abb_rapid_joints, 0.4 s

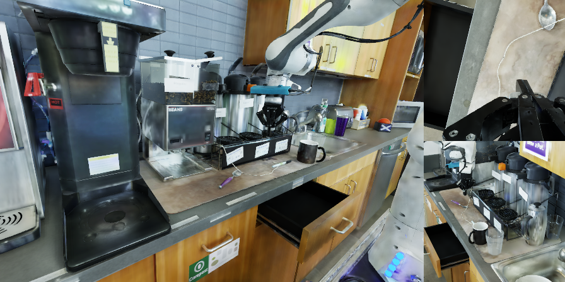R joints -2 -9 -6 -133 6 120 64, 464 -39 320, -7 12 -99, 97 26 -3, 0. Camera -17 631 504, 75 -60 -27, -61 -79 5
MoveAbsJ [-1.6,-8.7,-6.1,-132.8,6.0,120.0,63.9], vmax, fine, tool0;
g_MoveTo 0.0;

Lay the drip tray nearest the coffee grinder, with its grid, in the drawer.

MoveAbsJ [1.8,3.4,-3.2,-118.2,0.2,122.0,58.8], vmax, fine, tool0;
